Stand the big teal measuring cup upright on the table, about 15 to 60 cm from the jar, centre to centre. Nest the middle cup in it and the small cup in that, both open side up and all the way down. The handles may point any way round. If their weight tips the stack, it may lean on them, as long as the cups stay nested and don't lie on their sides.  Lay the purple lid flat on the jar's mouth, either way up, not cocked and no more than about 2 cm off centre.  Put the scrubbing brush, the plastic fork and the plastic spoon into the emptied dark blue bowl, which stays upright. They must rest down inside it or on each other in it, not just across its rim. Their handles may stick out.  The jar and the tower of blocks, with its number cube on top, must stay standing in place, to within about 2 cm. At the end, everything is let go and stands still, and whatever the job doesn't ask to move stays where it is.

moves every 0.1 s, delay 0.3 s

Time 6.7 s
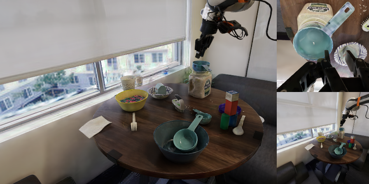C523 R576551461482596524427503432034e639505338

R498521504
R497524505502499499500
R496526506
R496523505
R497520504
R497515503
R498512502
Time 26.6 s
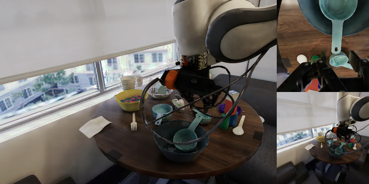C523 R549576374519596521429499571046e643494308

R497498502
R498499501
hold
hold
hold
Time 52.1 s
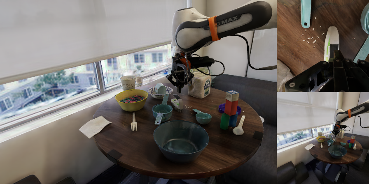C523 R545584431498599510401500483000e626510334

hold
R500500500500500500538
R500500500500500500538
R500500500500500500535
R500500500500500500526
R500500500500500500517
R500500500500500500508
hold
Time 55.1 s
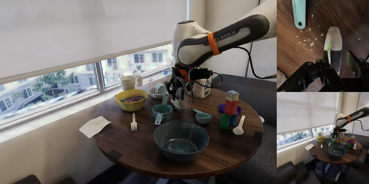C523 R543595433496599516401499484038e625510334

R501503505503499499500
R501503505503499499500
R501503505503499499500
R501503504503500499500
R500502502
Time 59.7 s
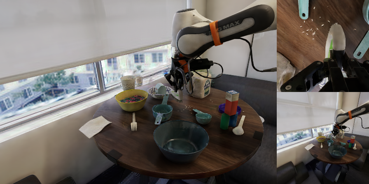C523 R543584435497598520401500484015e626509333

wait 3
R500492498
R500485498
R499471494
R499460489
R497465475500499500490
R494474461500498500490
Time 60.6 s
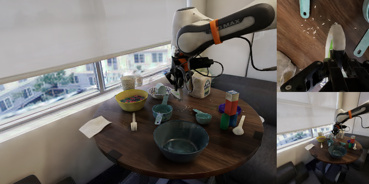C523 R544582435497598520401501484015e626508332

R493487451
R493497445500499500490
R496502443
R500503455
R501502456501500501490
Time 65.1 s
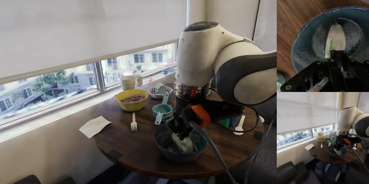C523 R532594361496598519403501475015e642495307

hold
hold
hold
hold
R501499501500500500520
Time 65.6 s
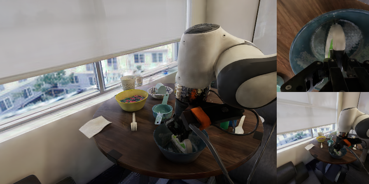C523 R531595360495598519403500476015e642495307

R501499501500500500520
R501499501500500500520
R501499501500500500511
hold
hold
hold
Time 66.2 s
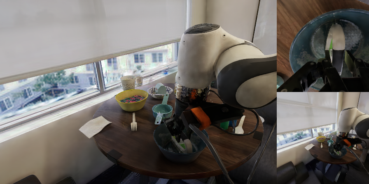C523 R531595361495598519403500476034e642495307

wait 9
R500496499
R500491499
R501474501
R502459502
R507449512497501500500
R512446521494501500500
R517457530490502500510
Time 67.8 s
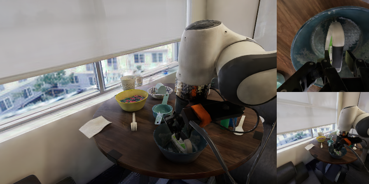C523 R531592361494598520403499476034e643494307

R519470536488503500510
R517481535488503499508
R516491536487503499500
R514496536486503499500
R511500535487503500500
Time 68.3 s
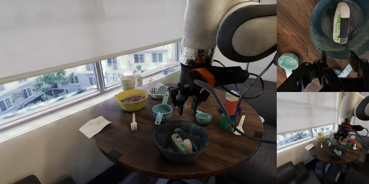C523 R538575371493599515402497479045e648493306

R510504538487503500500
R510507539486503500500
R509508537487503499500
R509512539486503499500
R508514539486503500500
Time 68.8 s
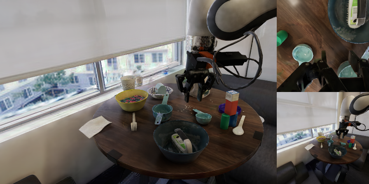C523 R547573385493600502401494486045e646494311

R507515538487503500500
R507518538487503500500
R507520538486503500500
R506520536487503500500
R506521537488502500500
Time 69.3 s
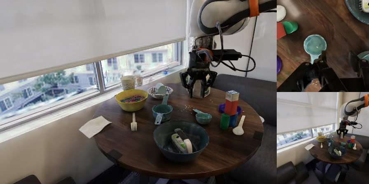C523 R554577399494599489401493492045e641497320

R505521534489502500500
R503518530490501500500
R499513521492500501500
R497510518494500501500
R496508515495500501500
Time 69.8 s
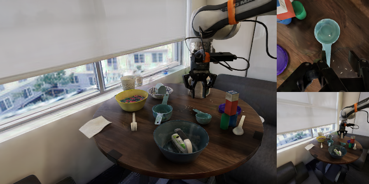C523 R561584412494597477400493498045e635503330

R497507514496500501500
R498507512496499502500
R498507511496499502500
R498507510496499502500
R498507510496500502500
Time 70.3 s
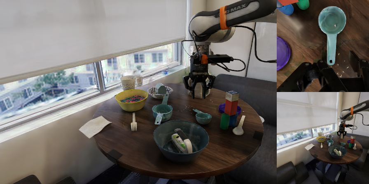C523 R563588418495596474400494499045e632507336

R497505508496500502500
R497505507496500502500
R496504506497499502500
R496504504497499502500
R495503503497499501500
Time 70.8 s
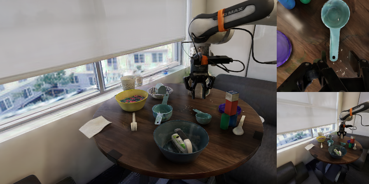C523 R564590421494596473400494499045e631509338

R495503502497499501500
R495502502497500501500
R495502502497500501500
R496502502497500502500
R497502502
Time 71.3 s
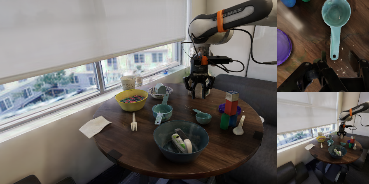C523 R565590422494596473400494499045e631510339

R498501502
hold
R499499499
R499499498
R499499498
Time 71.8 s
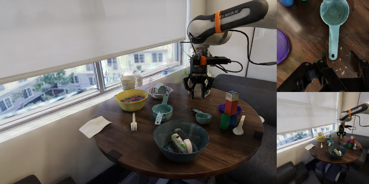C523 R564591423493595470400492499045e630511341

hold
hold
hold
hold
hold
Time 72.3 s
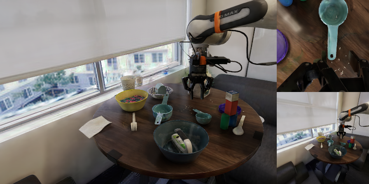C523 R563591422493595470400492499045e630512341

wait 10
R501501499
R500513495500500498500
R500522492
R499526492501500497500
R498527494502500497500
R498523496502500498500
R498520498503500498500
R499517500503500498500
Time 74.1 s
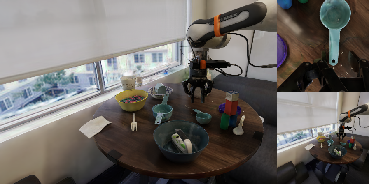C523 R563596420494595468400493499045e630512341

R499514501503500498500
R499513502503500499500
R499512502503500499500
R499509503503500499500
R499509503503499499500
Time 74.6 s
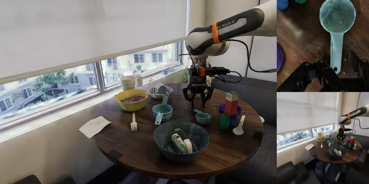C523 R563602417495594467400494499045e629512340

R499508503503499499500
R499507503503499499500
R499506504504499499500
R499504505504499499500
R499503505503499499500
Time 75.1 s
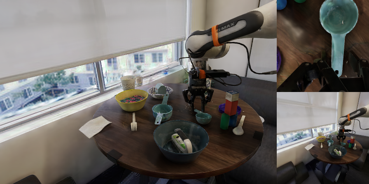C523 R563604417495594467400494499045e629512340

R499502504503499499500
R500502505503500499500
R500502504
R500502503
R501501501
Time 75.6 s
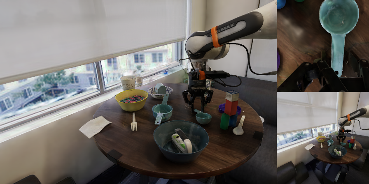C523 R563605417495595468400495499045e629512340

hold
hold
hold
hold
hold
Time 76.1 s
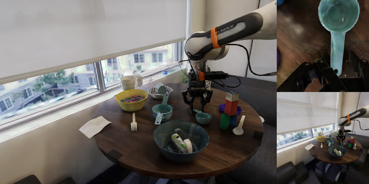C523 R562606417496595470400495499045e628511340

hold
hold
R500500500500500500460
R500500500500500500460
R500500500500500500460
R500500500500500500469
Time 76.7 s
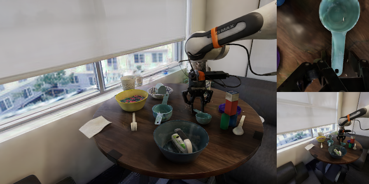C523 R563605418496595470400495499043e628511340

R500500500500500500478
R500500500500500500480
R500500500500500500480
R500500500500500500480
hold
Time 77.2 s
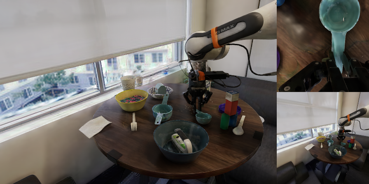C523 R563605418496595470400495499020e628511339

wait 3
R500494500
R500488500
R500476500
R500465500
R501464500
R501466500
R501478500
R501489500
R501496501
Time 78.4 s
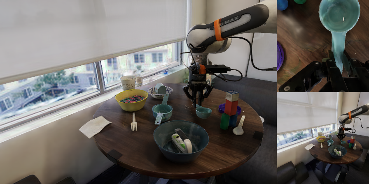C523 R562597418495596472400494499020e630509338

hold
hold
R494491501500505496490
R487484502502512494490
R483482502504518492490
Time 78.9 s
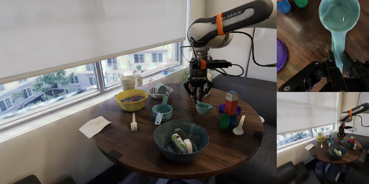C523 R563593417495596472400494499020e631509337

R483484502505521491490
R485487502505523491490
R487489502506524491490
R488489503506525491490
R488489503506526492490
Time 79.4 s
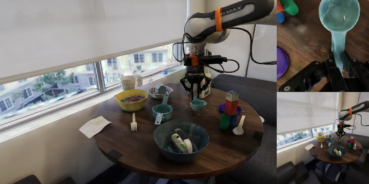C523 R559588417497597476402501518020e629509336

R487489503507526493490
R487489503507526493490
R486490503508526494490
R485491503508526494490
R483492504509526495490
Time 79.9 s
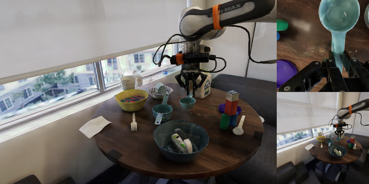C523 R554583417501599484414509549020e627508333

R482494504509525496490
R481497505509525496490
R480500506509526497490
R479504507510525497490
R479506508510523498490
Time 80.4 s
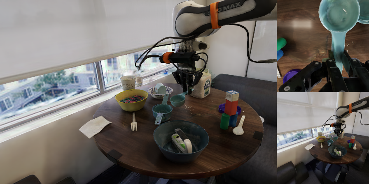C523 R550579416506600493436509576020e624508331

R482506508507516499490
R484506507505512500490
R486505508504509500490
R486505508504508500490
R486505508504507500490
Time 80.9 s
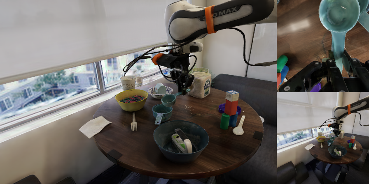C523 R544579416509600500461503592020e621510329

R485506507503505500490
R485507506503503501490
R488506506
R491505506
R493503506
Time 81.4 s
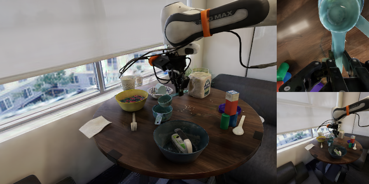C523 R541580416510599502470501595020e619511329

R494502506
R493502506
R493503505
R494503504
R496503503
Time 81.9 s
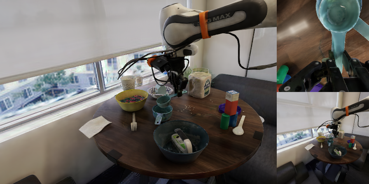C523 R540581417510599503471500596020e618512329

R498501502
hold
hold
hold
hold
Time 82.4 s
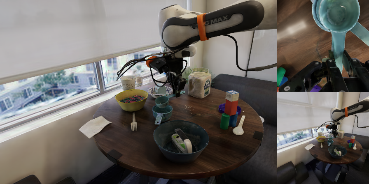C523 R539582418509599505471498596020e617513329

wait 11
R501503499
R501506499
R501514499
R501520499
R500523500
R498523500
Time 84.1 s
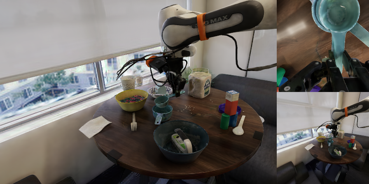C523 R539582418509599504471499596020e617513330

R497520500
R497516499
R496514499
R496513498
R496513498
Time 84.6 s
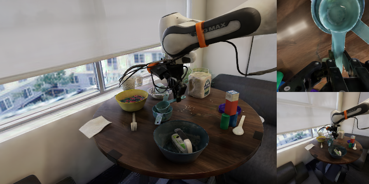C523 R540589418510599503471500596020e617513330

R495511498
R495509498
R495507499
R495505499
R495504499
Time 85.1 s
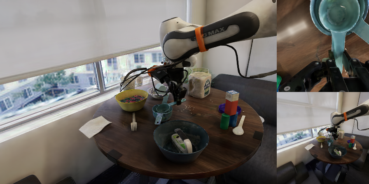C523 R540592418510599503471500596020e616513330

R495504499501499501516
R495504499501499501516
R497504498501499500516
R498502499500500500509
R500501499
